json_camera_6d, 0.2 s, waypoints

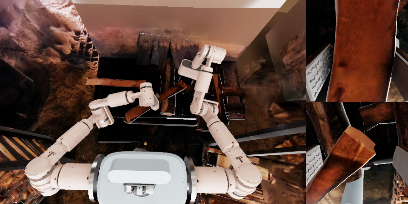R 216 -142 1086, -9 32 94, 95 31 -1, 82. L -6 10 1101, 9 27 96, 54 80 -27, 59. Camera 1238, 1 -32 -95
{"right": {"position": [0.216, -0.142, 1.086], "rotation": [0.298, -0.895, 0.333, 0.950, 0.312, -0.012], "gripper": 0.082}, "left": {"position": [-0.006, 0.010, 1.101], "rotation": [0.836, -0.543, 0.075, 0.541, 0.797, -0.269], "gripper": 0.059}}

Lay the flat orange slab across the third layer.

{"right": {"position": [0.191, -0.144, 1.080], "rotation": [0.388, -0.866, 0.314, 0.917, 0.398, -0.036], "gripper": 0.082}, "left": {"position": [-0.006, 0.010, 1.101], "rotation": [0.837, -0.543, 0.075, 0.541, 0.797, -0.269], "gripper": 0.019}}
